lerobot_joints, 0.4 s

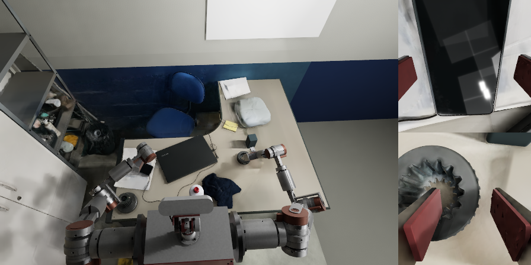R joints 132 -54 -114 -81 44 82 2, 584 -431 58, 45 11 -89, 22 -97 0, 40. L joints -125 -81 145 -87 -21 107 -119, 548 325 62, 9 23 -97, 93 -37 0, 84. Camera -149 -21 1428, 57 -4 -82, -6 -100 1
{"right_j1.pos": 131.8, "right_j2.pos": -54.5, "right_j3.pos": -114.4, "right_j4.pos": -81.1, "right_j5.pos": 44.3, "right_j6.pos": 82.0, "right_j7.pos": 1.9, "right_grip.pos": 48, "left_j1.pos": -124.9, "left_j2.pos": -80.5, "left_j3.pos": 144.7, "left_j4.pos": -86.5, "left_j5.pos": -21.1, "left_j6.pos": 107.0, "left_j7.pos": -119.3, "left_grip.pos": 100}

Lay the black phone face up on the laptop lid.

{"right_j1.pos": 131.9, "right_j2.pos": -51.4, "right_j3.pos": -111.5, "right_j4.pos": -90.6, "right_j5.pos": 46.9, "right_j6.pos": 90.4, "right_j7.pos": 5.7, "right_grip.pos": 100, "left_j1.pos": -123.4, "left_j2.pos": -80.6, "left_j3.pos": 144.0, "left_j4.pos": -84.9, "left_j5.pos": -19.5, "left_j6.pos": 104.9, "left_j7.pos": -118.0, "left_grip.pos": 99}
